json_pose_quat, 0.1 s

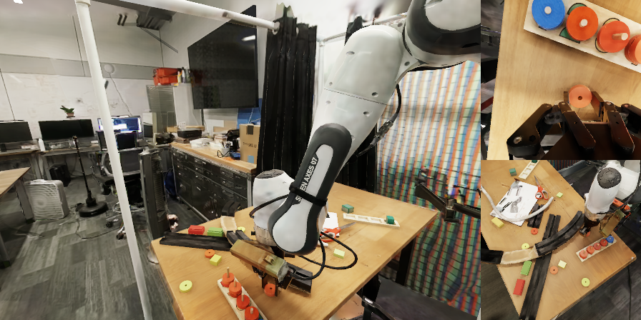R 429 62 16, 0 -1 -100, 99 11 0, 36. Camera 134 463 518, 69 -68 -24, -71 -71 -3
{"arm": {"position": [0.429, 0.062, 0.016], "rotation": [0.001, 0.667, 0.745, -0.003], "gripper": 0.036}}

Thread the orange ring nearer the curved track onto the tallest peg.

{"arm": {"position": [0.428, 0.062, 0.029], "gripper": 0.000}}
